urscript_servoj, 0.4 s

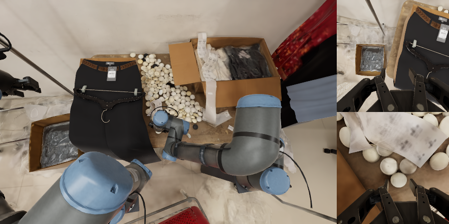R joints -24 -131 -108 -29 90 92, 361 127 36, 1 4 -100, -45 -89 -4, 53. L joints -44 -93 -90 -79 85 34, 497 640 469, 17 3 -99, 18 -98 0, 60. Camera 161 140 1032, 31 -10 -95, -14 -99 6
servoj([-0.4259, -2.2869, -1.8812, -0.5035, 1.5783, 1.6016]) # right
rq_move(100) # right
servoj([-0.7734, -1.6219, -1.5628, -1.3835, 1.4755, 0.5877]) # left
rq_move(81) # left

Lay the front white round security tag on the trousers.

servoj([-0.4238, -2.2959, -1.8810, -0.4951, 1.5770, 1.6037]) # right
rq_move(101) # right
rq_move(82) # left
